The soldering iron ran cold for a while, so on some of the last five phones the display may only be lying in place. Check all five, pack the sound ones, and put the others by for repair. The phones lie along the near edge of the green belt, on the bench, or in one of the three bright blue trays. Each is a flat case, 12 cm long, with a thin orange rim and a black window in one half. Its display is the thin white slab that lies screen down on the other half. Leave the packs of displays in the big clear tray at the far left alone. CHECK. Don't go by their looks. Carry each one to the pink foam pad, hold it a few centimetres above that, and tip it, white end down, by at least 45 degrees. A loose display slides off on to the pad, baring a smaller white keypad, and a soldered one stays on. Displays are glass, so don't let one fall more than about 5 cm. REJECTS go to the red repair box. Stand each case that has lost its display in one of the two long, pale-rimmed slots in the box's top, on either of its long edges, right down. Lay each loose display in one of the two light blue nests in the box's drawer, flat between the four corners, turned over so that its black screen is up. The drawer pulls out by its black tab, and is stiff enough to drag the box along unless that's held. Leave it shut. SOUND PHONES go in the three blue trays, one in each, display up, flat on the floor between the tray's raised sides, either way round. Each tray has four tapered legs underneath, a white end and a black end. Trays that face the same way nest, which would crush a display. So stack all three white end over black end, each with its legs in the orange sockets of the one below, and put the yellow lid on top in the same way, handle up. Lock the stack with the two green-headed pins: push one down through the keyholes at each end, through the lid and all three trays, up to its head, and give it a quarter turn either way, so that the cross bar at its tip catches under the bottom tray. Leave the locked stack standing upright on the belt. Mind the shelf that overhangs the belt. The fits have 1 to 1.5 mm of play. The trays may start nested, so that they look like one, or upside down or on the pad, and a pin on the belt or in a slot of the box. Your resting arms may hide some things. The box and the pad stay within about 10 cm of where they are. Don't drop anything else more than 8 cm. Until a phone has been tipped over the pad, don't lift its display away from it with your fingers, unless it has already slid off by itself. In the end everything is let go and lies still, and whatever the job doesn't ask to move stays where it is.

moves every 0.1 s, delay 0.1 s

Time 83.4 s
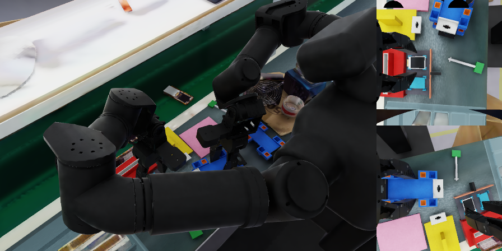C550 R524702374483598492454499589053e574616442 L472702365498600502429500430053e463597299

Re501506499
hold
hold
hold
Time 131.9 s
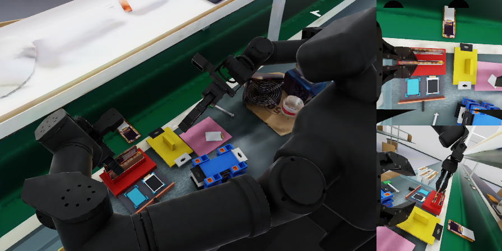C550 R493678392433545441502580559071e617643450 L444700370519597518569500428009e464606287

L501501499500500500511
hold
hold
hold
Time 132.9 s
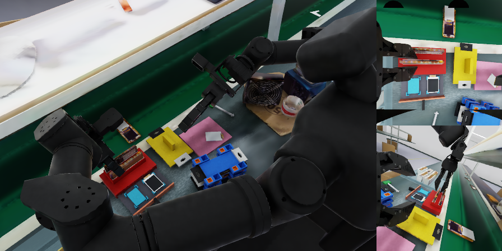C550 R493678392433545441502580559071e616642450 L444698369519597518569499428021e464605286

R511509507507490502500 L496473500
R521518514513480504500 L498482501
R521521522521472506500 L499491500
R520518520525466507500 L499496501
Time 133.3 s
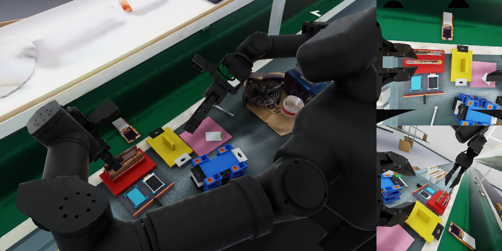C550 R499683395444550434484572567071e614638452 L444690369519597518569500428021e465603284

R518514517528464507500
R518514517529464507500
R520515515529464507500e482474505
R521516515529464506500e487476504
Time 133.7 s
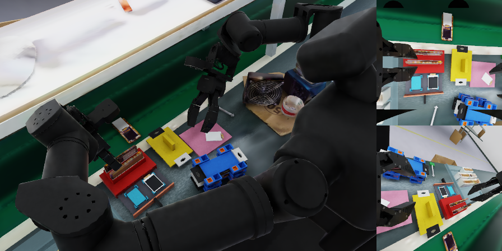C550 R507690403472571436441540570071e605626455 L444690369519597518569500428021e465603284

R522517514529464505500
R522518514530463505500
R521518514530463503500
R521518514530463502500
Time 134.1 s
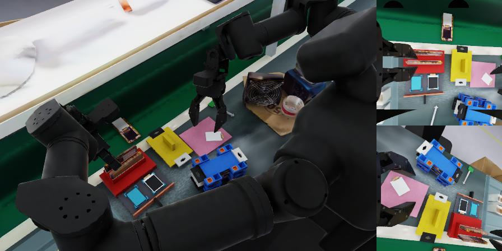C550 R515696409492592462409509540071e599616456 L443689369519597518569500428021e465603284

R518518512527467502500
R517518510524471501500
R513517507515482500500e491495497
R509516504508490499500e496504498
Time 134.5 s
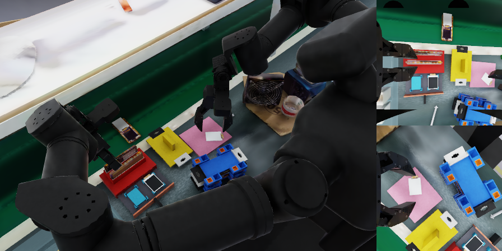C550 R520703414498600495400498499071e594608455 L443689369519597518569500428021e465603284

R505511502503496499500
R503505499
hold
hold
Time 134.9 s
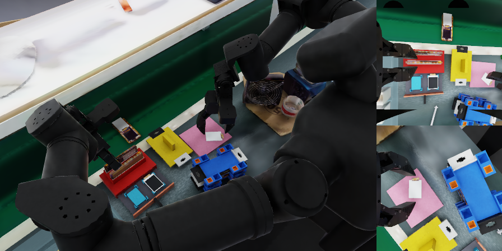C550 R522706415499600500400499493071e593609455 L443689369519597518569500428021e465603284

R500502500
R500504501
R500510501
R500514501500501500500
R501516500
R500517500
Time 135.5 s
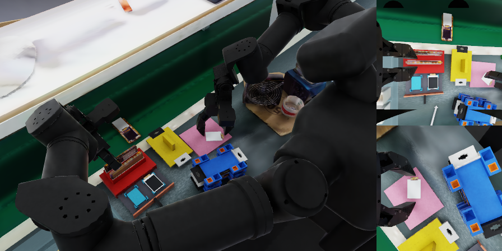C550 R522710415499600500400499493071e592611454 L443689369519597518569500428021e465603284

R500513500
R501508500
R500503500499500500473
R500502500500500500473
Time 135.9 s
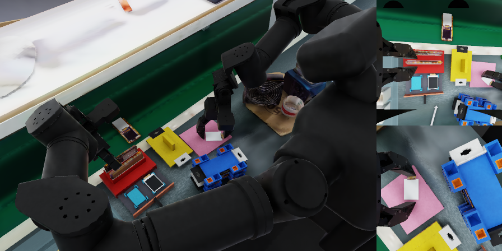C550 R522714415499600500400499493069e592613454 L443689369519597518569500428021e465603284

R500501500500501500478
R502501500500501500488
R501501501500500500488
R501501500500500500488
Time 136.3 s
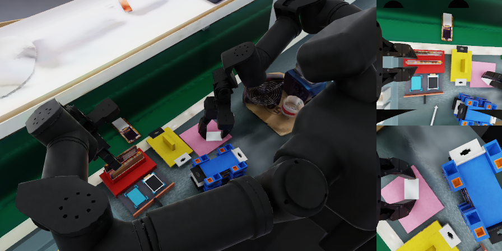C550 R522713415499600500400499494057e592613454 L443689369519597518569500428021e465603284

hold
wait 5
R501500500500500500506
R501499500
R501495500
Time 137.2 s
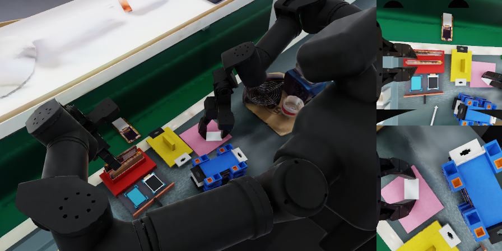C550 R522713415499600500400499494057e592613454 L443689369519597518569500428021e465603283

R501492501
R494477493494502501500 L521492499512504503500
R487463484488504501500 L542484499524508506500
R478458476476508503500 L551482497534511507512
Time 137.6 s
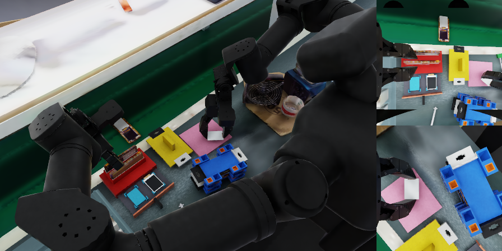C550 R522708413500600494400500495057e594612455 L448687369516595528566511426021e469606275

R475461472465511504500 L548483497539513508512
R473465472460514504500 L546485493541513508521
R472467469458515504500 L547485493540513508515
R472467466458514504500e513544492 L548486492539513508521
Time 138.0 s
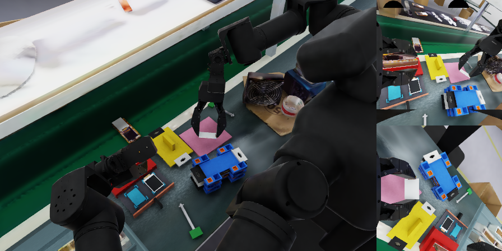C550 R513693399493585447401499511057e601619456 L466678369513567573546561436037e488621249

R473469468458514503500e510548487 L547487492539513508515
R475469467457513503500 L543488494539512507516
R476471468457513503500 L540487497539512507510
R477472470463512503500 L533489504531510506506
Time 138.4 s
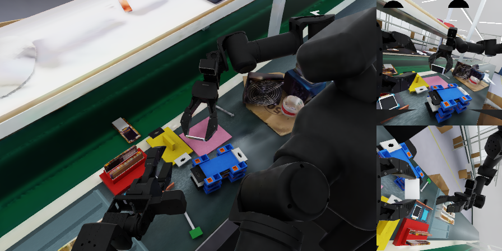C550 R503680385477539411404507528057e604636451 L484671367523520595525594475057e500632243

R479474471469510502500 L527490509523507504500
R484478478482506502500 L516492511512504502500
R489485485493502501500 L509496510504501500500
R494489495 L503498506
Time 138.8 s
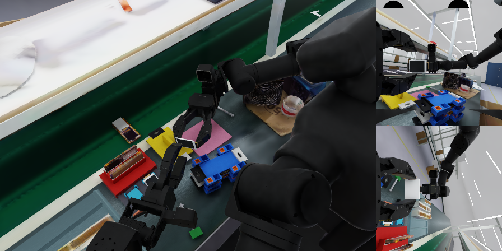C550 R497672375466506406408517534057e604648444 L493668370531496595518598499061e502643247

R497494499 L503499502
R499497501
R499497502
R499497502
R498498502
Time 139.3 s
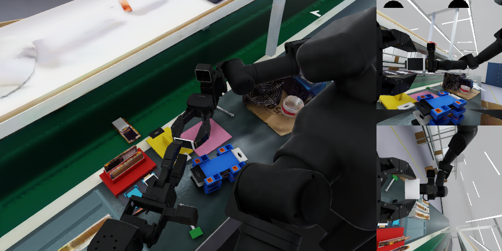C550 R496670373466505406408517534057e604648444 L494668371531495595517598499061e502643247

R499498501
hold
hold
hold
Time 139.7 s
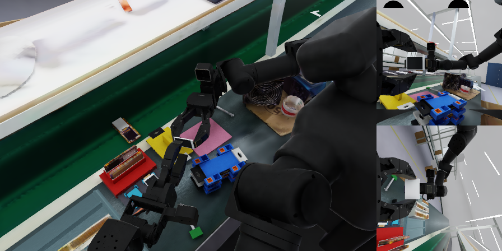C550 R496669374466505406408517534057e604648444 L494668371531495595518598499061e502643247

hold
L501500502
L502500504
L504499509
L506498513
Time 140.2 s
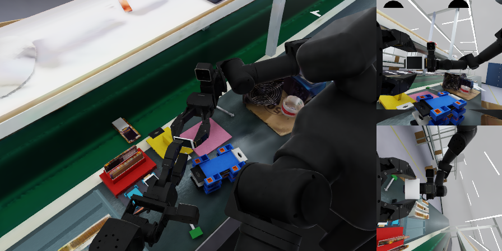C550 R496669374466505406408517534057e604648444 L495668372531495595518598499061e502643248

L506498511
L504498507
L501499503500501500495
L500500501500501500495
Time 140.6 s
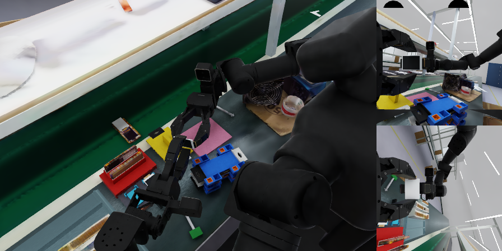C550 R496669374466505406408517534057e604648444 L496668376531495595518598499060e501644249

L500500500500501500493
L500500500500500500493
L500499500501500500493
L499499500501500500493
